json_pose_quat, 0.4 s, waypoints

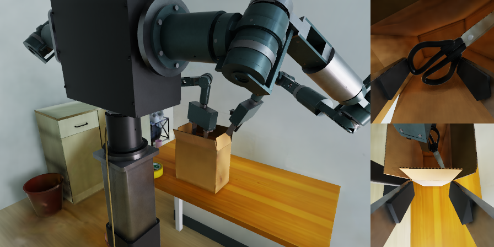R 508 -124 304, -1 49 -87, 100 2 0, 51. L 496 41 231, -1 12 -99, -25 -96 -12, 70. Base. Camera -369 -563 685, 74 58 -34, 62 -78 0
{"right": {"position": [0.508, -0.124, 0.304], "rotation": [0.181, -0.678, -0.689, -0.178], "gripper": 0.051}, "left": {"position": [0.496, 0.041, 0.231], "rotation": [0.061, -0.990, 0.124, 0.011], "gripper": 0.070}, "base": [0.000, 0.000, 0.000]}

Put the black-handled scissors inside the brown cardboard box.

{"right": {"position": [0.508, -0.124, 0.303], "rotation": [0.182, -0.679, -0.689, -0.178], "gripper": 0.050}, "left": {"position": [0.495, 0.039, 0.085], "rotation": [0.033, -0.992, 0.122, 0.008], "gripper": 0.030}}
